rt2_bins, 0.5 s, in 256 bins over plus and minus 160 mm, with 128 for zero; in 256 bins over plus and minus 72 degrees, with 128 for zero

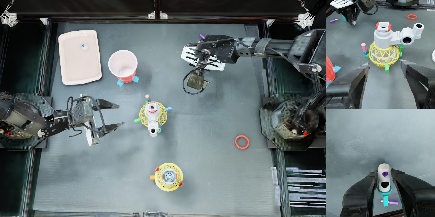R 217 -162 29, 14 -1 -99, 32 95 3, 19. L -8 117 140, 25 -90 -36, -96 -28 1, 44. Camera -207 -15 934, 27 -1 -96, 0 -100 1

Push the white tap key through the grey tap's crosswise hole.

0 128 128 139 128 128 128 255 128 128 128 128 128 128 65
